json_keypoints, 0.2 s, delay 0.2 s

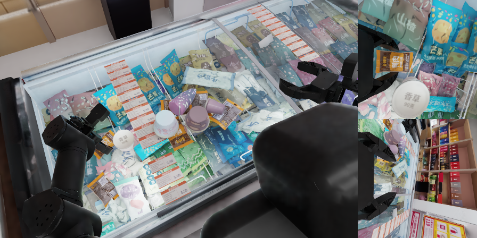R 373 -329 171, 93 26 -26, 27 -96 0, 94. L 569 281 -156, 12 -28 -95, -93 -37 -1, 71. Camera 55 204 757, 46 -23 -86, -45 -89 0
{"right": {"points": [261.2, -360.4, 202.3, 357.1, -273.7, 171.3, 388.2, -383.8, 171.1]}, "left": {"points": [554.5, 314.3, -41.9, 526.2, 264.7, -156.8, 611.0, 298.0, -155.9]}}

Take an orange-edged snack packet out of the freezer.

{"left": {"points": [555.2, 313.6, -40.2, 534.4, 266.8, -155.0, 604.2, 294.0, -154.3]}}
